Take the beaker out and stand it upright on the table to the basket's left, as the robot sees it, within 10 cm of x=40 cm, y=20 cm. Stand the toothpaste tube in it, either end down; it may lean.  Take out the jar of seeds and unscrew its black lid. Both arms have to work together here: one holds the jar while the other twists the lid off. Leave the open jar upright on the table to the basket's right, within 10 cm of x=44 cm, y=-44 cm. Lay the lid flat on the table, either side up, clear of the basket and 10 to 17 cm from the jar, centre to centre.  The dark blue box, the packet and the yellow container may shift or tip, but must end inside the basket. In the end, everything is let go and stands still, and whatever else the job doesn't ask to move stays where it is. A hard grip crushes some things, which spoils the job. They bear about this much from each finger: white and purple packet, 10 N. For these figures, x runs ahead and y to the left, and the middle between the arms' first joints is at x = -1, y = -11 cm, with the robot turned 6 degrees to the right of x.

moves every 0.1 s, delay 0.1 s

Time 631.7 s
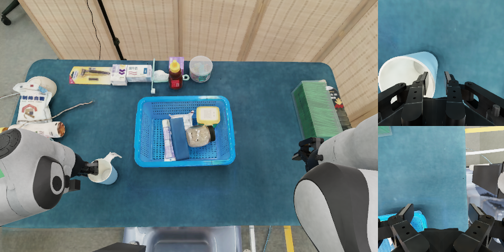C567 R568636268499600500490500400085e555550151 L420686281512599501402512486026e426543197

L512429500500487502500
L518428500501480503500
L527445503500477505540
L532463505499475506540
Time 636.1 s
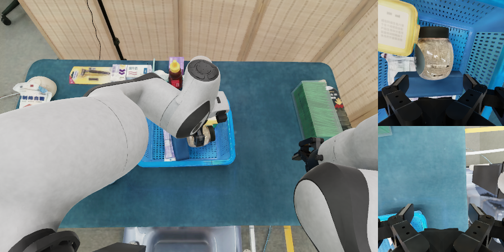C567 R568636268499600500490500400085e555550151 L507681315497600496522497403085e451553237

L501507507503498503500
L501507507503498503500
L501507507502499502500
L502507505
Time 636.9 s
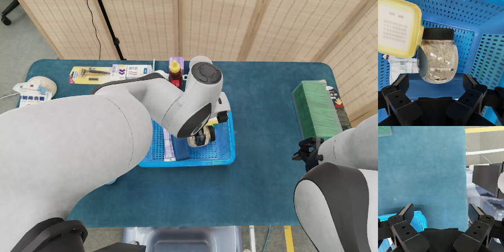C567 R568636268499600500490500400085e555550151 L507684317496600498523499403085e452555239

L499498500
L499498499
L499499499
L499499498
L499499498
L499499498
L499499498
L499499498
L499502498
L499506497
L500515496500502500500
L500523495
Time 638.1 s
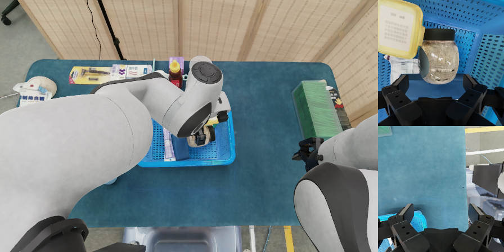C567 R568636268499600500490500400085e555550151 L507684317495600498523499403085e452555240

L501529495
L501531496500502500500
L501527498
L501523500
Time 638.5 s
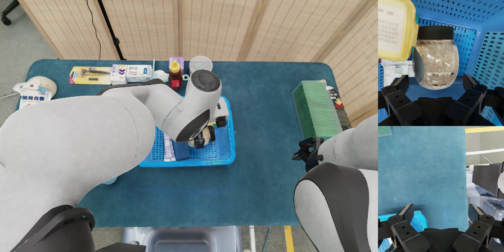C567 R568636268499600500490500400085e555550151 L507691316495600498521499402085e453557242

L501518500
L501515501
L501514501
L501512501
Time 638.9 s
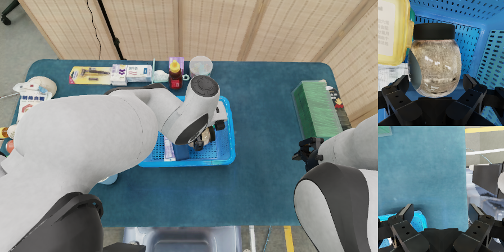C567 R568636268499600500490500400085e555550151 L507695316495600498520499402085e453559244

L501513500
L501513500
L501511500
L501509500
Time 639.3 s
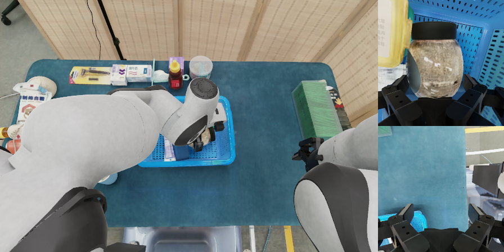C567 R568636268499600500490500400085e555550151 L507697316495600498520499402085e454560245

L502507500
L502506500
L502504500
L501503500
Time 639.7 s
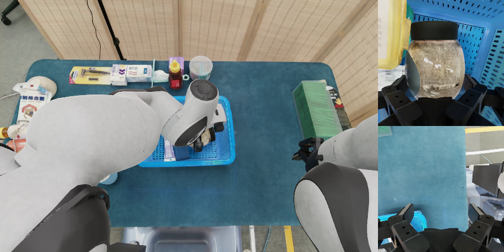C567 R568636268499600500490500400085e555550151 L507699316495600499520500402085e454560246

hold
hold
hold
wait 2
L500500501500500500460
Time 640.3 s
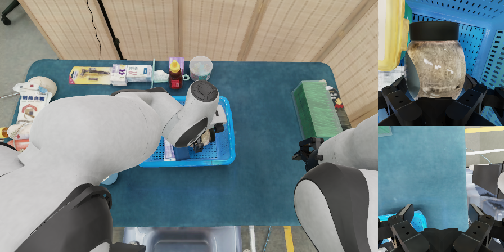C567 R568636268499600500490500400085e555550151 L507699315495600499521500402085e455561246

L500500501500500500460
L500500501500500500460
L500500500500500500460
L500500500500500500460
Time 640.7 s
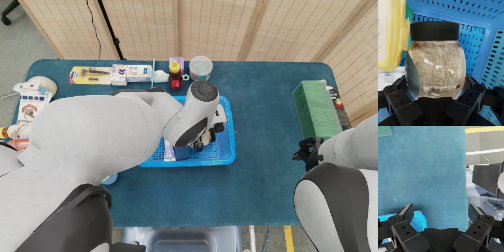C567 R568636268499600500490500400085e555550151 L507699316495600499520500402082e455560246

L500500500500500500460
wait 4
L501499498
L501497495
L502486491
L503475488
L503460488500500499490
L501446488500500497490
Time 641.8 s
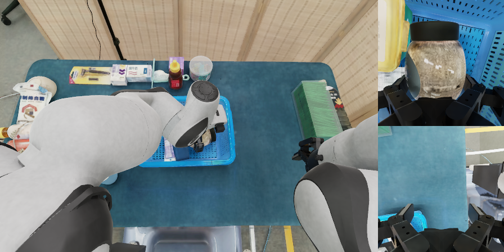C567 R568636268499600500490500400085e555550151 L508698315496600499520500402082e454559245

L498445488499500497490
L496445488498502490490
L494448488498504484490
L493452489498506478490
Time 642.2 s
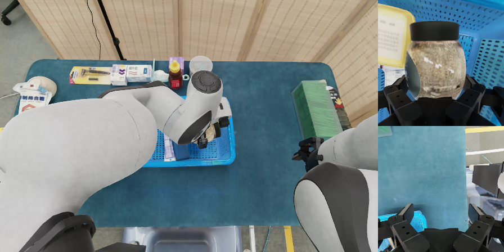C567 R568636268499600500490500400085e555550151 L511685315503600499520498402082e451555238

L492455491499506475490
L496459492501506474490
L500462492502506474490
L506466491502506474490
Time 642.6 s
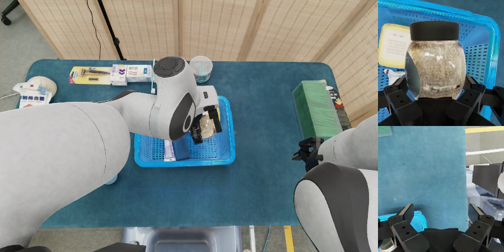C567 R568636268499600500490500400085e555550151 L510674315530595495514491401082e446550232

L511468491502506474490
L516471489502507474490
L519472488501507473490
L523474488501507472490
